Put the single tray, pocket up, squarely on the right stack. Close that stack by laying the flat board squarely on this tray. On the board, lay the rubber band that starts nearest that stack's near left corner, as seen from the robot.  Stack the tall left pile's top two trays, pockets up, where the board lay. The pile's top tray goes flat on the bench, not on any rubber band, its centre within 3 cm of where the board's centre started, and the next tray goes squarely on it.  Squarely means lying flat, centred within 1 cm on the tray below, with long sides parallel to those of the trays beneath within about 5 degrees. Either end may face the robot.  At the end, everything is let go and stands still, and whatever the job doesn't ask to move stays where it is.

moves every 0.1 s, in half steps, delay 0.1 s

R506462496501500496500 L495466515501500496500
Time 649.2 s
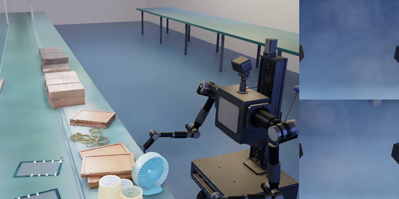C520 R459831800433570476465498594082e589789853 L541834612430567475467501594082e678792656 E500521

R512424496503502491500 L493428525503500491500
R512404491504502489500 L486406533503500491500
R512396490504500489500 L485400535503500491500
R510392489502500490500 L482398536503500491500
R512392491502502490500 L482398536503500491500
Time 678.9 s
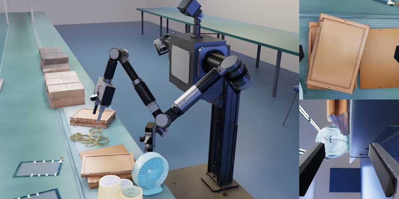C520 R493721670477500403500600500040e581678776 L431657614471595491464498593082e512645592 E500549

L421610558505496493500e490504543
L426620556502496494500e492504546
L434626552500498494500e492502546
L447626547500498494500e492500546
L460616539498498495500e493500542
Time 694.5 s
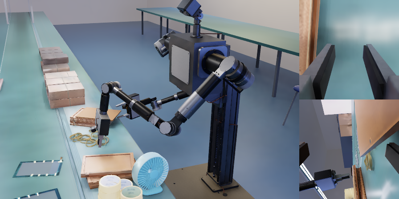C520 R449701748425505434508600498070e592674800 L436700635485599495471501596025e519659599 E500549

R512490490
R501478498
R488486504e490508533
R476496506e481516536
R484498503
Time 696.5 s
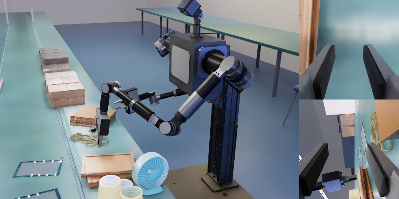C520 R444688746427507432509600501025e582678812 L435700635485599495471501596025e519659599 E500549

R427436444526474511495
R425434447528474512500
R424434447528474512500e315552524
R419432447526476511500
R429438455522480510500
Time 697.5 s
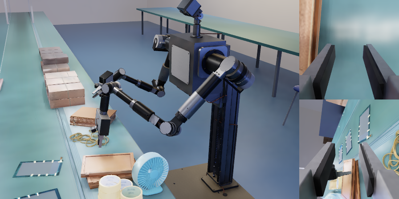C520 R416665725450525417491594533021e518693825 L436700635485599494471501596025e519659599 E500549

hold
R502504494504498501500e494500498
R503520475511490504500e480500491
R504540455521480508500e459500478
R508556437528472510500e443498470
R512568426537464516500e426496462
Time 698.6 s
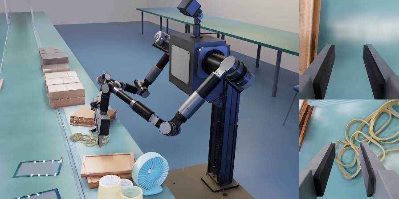C520 R422699700490571431437549560021e486686809 L436700635485599494471501596025e519659599 E500549

R484562509559442524500e395444449
R471544532558444521500e403438452
R461526548556450516500e410434454
R453508557553458513500e421432460
R455494560548466509500e433436467
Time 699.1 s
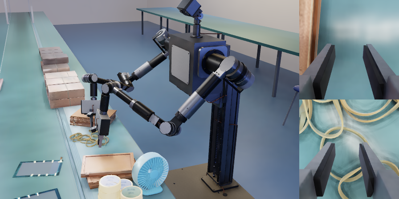C520 R414711712500598482405506532021e461671797 L436700635485599494471501596025e519659599 E500549

R457484554538474506500e448446473
R466482541526482503500e465460481
R481486523515490501500e480476491
R493494508506496500500e492490497
hold
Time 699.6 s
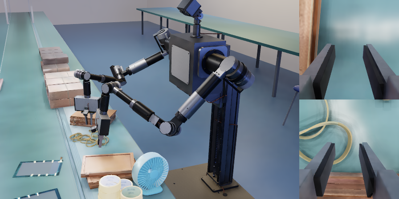C520 R408709720499600500402499521021e453662792 L436700635485599494471501596025e519659599 E500549

hold
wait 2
R500512500
R499524502
R501528503
R501522503
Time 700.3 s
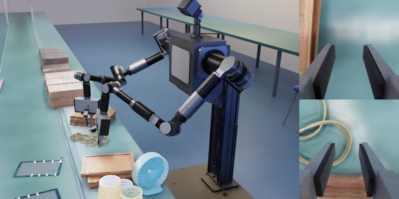C520 R408713720500600500402499520021e454664792 L436700635485599494471501596025e519659599 E500549

R501524503e517518494
R499526502e520520492
R503526497
R503522499
R502520501
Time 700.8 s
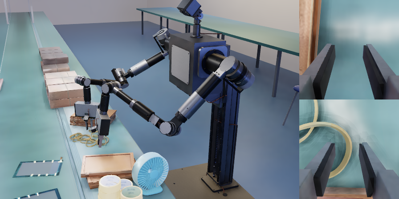C520 R408719721499600500402499520021e457666792 L436700635485599494471501596025e519659599 E500549

R502512501500500500479
R500502500500500500479
hold
hold
hold
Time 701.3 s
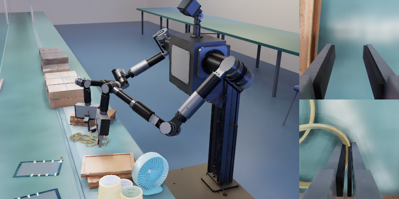C520 R408721721500600500402500521002e457666791 L436700635485599494471501596025e519659599 E500549

hold
R500470500
R500440500
R498422499
R498414499e487480483
R491432524e493490502
R490450545
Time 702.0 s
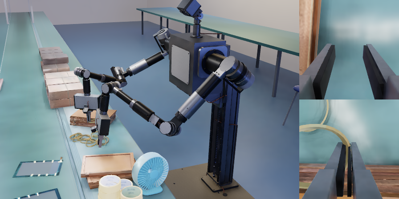C520 R408702722499600500402499520002e454663791 L436700635485599494471501596025e519659599 E500549

R492476533
R495494509
hold
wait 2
R493506536e505508527
R476514617498502499499e515518586
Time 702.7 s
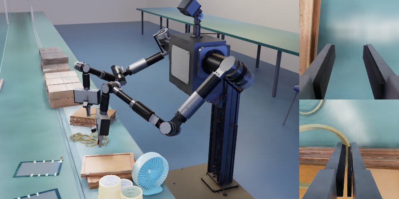C520 R406700733499600499402499519001e454663800 L436700635485599494471501596025e519659599 E500549

R467516677e525520629
R475510653e523512606
R490504569e511504545
R497500514
hold
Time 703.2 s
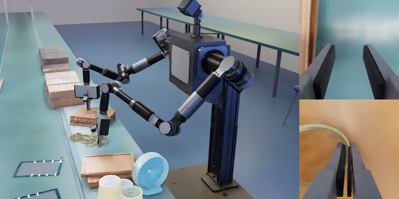C520 R402702758500600500402500522001e458666815 L435700635485599495471501596025e519659599 E500549

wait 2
R500508500
R500514500
R500516500
R500518500
R502510501502498501521
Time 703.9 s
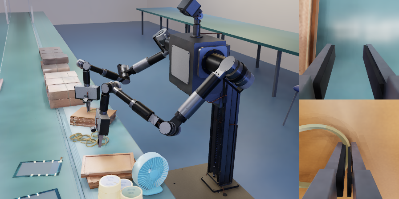C520 R402705758500600499402500522001e458666816 L435700635485599495471501596025e519659599 E500549

R503502499502498501521
R501500498500500500506
hold
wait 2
R500468500
R500436500
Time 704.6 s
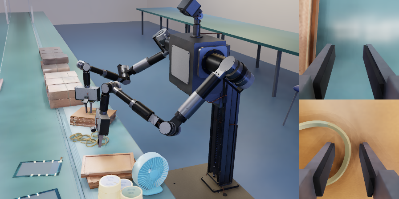C520 R402703758500600501402500521022e457665815 L435700635485599495471501596025e519659599 E500549

R494424504499500502540
R492422510499500502540
R492420510500500500533
R492420510500500500520
R493428508e479476482
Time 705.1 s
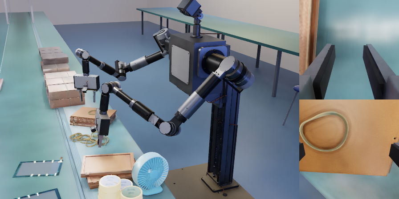C520 R401682760500600501402500520082e451659813 L435700635485599495471501596025e519659599 E500549

R495438509e484480479
R497466501
R498492499
hold
hold
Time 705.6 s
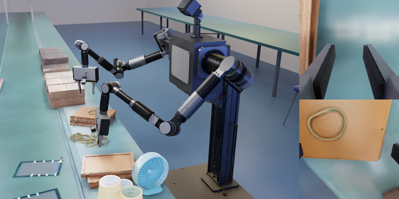C520 R401674761499600500402499521082e448655811 L435700635485599495471501596025e520659597 E500549

L514506484502506494500e506502483
L550516450504520482500e517500449
L574518425505530474500e524498423
L559512436505522481500e520496439
L522504470503508492500e510498474
L503500492
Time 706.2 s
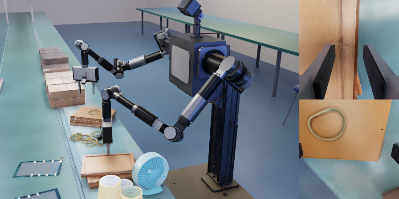C520 R400674761499600500402499521082e448655811 L449704622501600500488500599025e523659587 E500549

hold
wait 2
L500508500
L500516500
L500518500
L500518500
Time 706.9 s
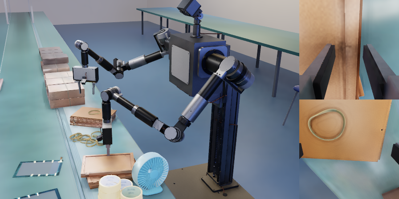C520 R400674761499600500402499521082e448655811 L448706623500600500488500599025e524660586 E500549

L502510501
L502504501500500500475
L500502500500500500475
L500500500500500500489
L500500500500500500489
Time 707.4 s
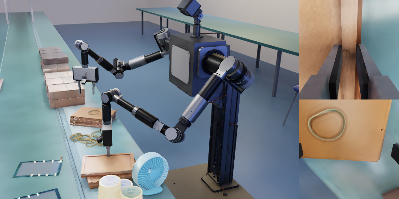C520 R400674761499600500402499521082e448655811 L448707623500600500488500599011e524660586 E500549

L500500500500500500489
L500484500502500501490
L498468499504500499490
L498462499506500500490
L496460499508500503490
L496478499
L498494499
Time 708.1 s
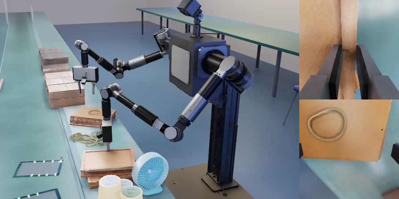C520 R400674761499600500402499521082e448655810 L448700623500600505489495599011e523659586 E500549

hold
hold
L493500514501498498490e490494509
L474504554503492499490e472482535
L455504601503484499490e453470564
L446502636501480498490e442454589
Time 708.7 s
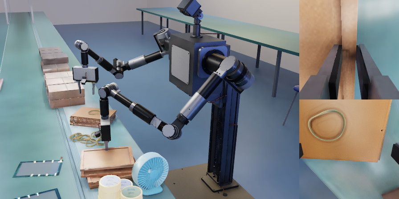C520 R400674760499600500402499521082e448655810 L443701633501600506481494598011e518654593 E500549

L444496652501478498490e439442603
L450490652500478500490e445436608
L461486635497480503490e457438599
L472484605495484502490e470446581
L485488563497490503490e484466550
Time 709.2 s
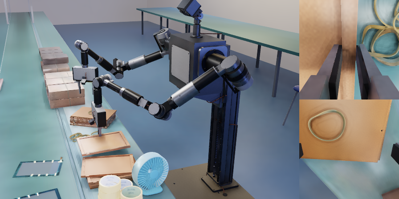C520 R400674760499600500402499521082e448655810 L431700670499600505462495592011e506642615 E500549

L495494524e496488518
hold
hold
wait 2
L501512498508500503490
L499524497515500505490
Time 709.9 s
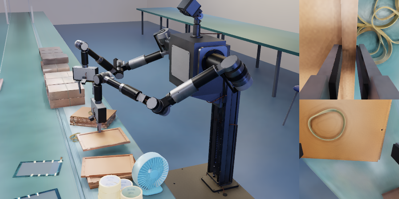C520 R400674761499600500402499521082e448655811 L430699674496600507462492592011e506640619 E500549

L501524496516500504490
L505524493512500502490
L504524489508500503490
L504526489508502503490
L503520491508502503490
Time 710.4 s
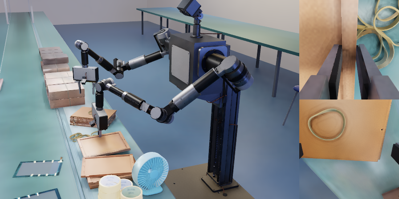C520 R400674761499600500402499521082e448655811 L431707672493598518462480590011e510649612 E500549

L507518486500500500490
L509518482494500498490
L507518481494500498490
L507514481494500498490
L506518483491500495490
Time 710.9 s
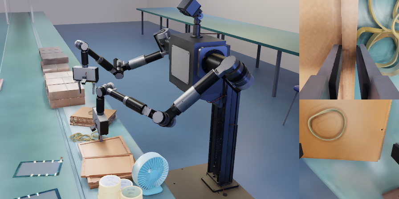C520 R400674761499600500402499521082e448655811 L432711668494599515461483591011e511651610 E500549

L505524487489502494490
L505518491492502497490
L503516499491500497490
L500522500487500495490
L499518502487500495490
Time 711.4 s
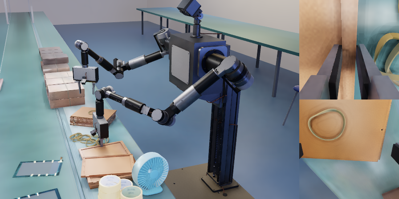C520 R400674761499600500402499521082e448655811 L433717665499600505460495592011e510649613 E500549

L499516502489500496490
L499508504494502498514
L499500502498502499508
L500500500
Le505508504
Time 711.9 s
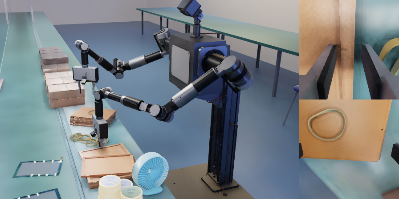C520 R400674761499600500402499521082e448655811 L433719665500600500460500592020e508646618 E500549

hold
hold
hold
L500466500
L500436500
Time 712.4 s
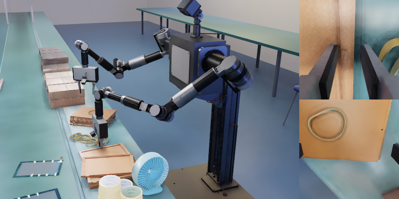C520 R400674761499600500402499521082e448655811 L434717665501600499461501592020e508646617 E500549

L502428484502510501504
L508432467502522501500
L504462476499514502500
L498490493
L498500499
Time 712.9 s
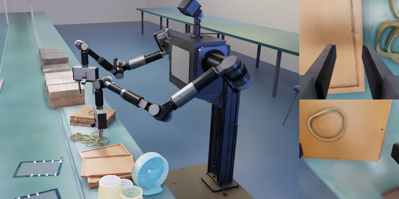C520 R400674761499600500402499521082e448655811 L434703661500600500471500596023e508644610 E500549

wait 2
L502502482e504506484
L510508438502506501500e515516442
L524514387502514501500e529524396
L541516357500516500500e543526369
L553512355498516499500e553518366
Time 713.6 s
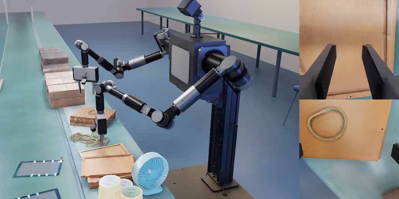C520 R401674761499600500402499521082e448655811 L441705638500600501481499598023e513648593 E500549

L553506377496514499500e552510387
L537502422498510499500e537504428
L515502469e517502472
L503502492
hold
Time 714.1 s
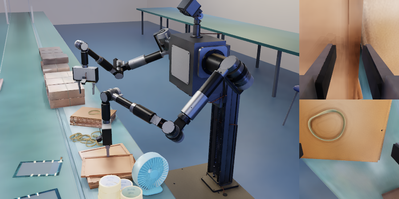C520 R400674760499600500402499521082e448655810 L448706623501600500486500599023e521650577 E500549

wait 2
L500508500
L500516500
L500518500e511530523
L500518500e511536528
L500512504
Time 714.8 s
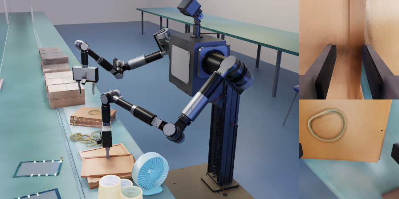C520 R400674760499600500402499521082e448655810 L447709623500600500487500599023e522653579 E500549

L501504503500500500476
L502502501500500500476
L501500496
L501502496
hold
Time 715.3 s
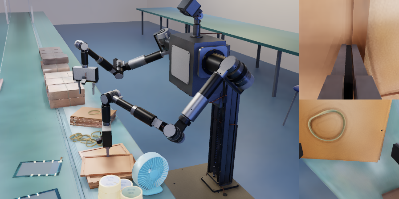C520 R400674760499600500402499521082e448655810 L448709624500600500487500599000e522654580 E500549

L498484499502500501500
L498468499506500500500
L498464499506500500500e501502504
L497462497506500502500e501502504
L497478503
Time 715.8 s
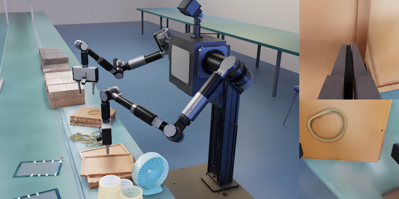C520 R400674760499600500402499521082e448655810 L448702623500600504487496599000e522654580 E500549

L498494499
hold
hold
L499506508496500499531
L499510515492502499531
L500514513494502500510
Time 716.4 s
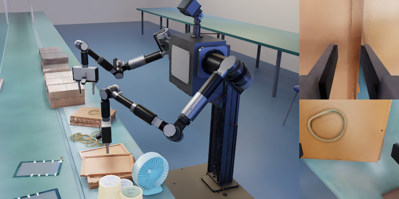C520 R400674760499600500402499521082e448655810 L447703625500600502488498599030e522654581 E500549

L501518509496500499500
L500518504
L499516502e506518517
L500516500e509520516
L501516503
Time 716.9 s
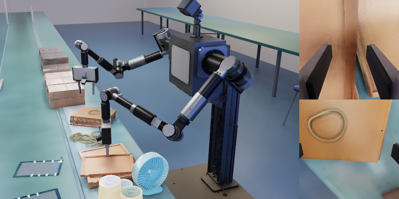C520 R400674760499600500402499521082e448655810 L447707625501600500488500599030e522656584 E500549

L502516501
L502516501
L500510500500500500469
L500502500500500500469
L500500500500500500489
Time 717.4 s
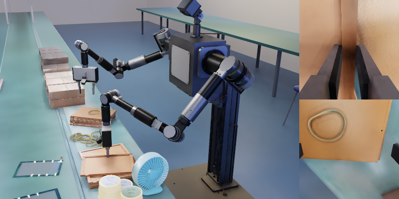C520 R400674760499600500402499521082e448655810 L447710626501600500488500599012e522657585 E500549

L500500500500500500489
L500500500500500500489
L498484499502500501490
L498468499506500500490
L498462499508500501490
L496460499506500502490
L496478499
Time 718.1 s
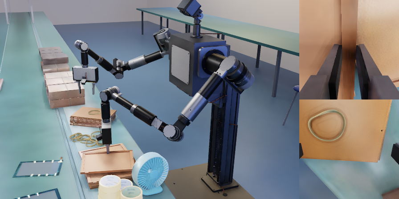C520 R400674760499600500402499521082e448655810 L447703627501600505488495599012e522656584 E500549

L498494499
hold
hold
L491502518500496500490e491496512
L470508566503486499490e470486547
L452512619503476499490e452474585
